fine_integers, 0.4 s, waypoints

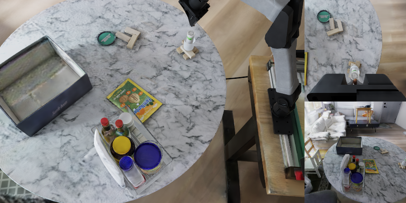R 363 -277 173, 31 -26 -91, -62 -78 1, 9. Camera 468 454 905, 4 -46 -89, -100 -7 -1
36309,-27719,17314,27713,-9687,5820,925

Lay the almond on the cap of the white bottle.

36069,-27548,14614,28107,-9454,5572,546
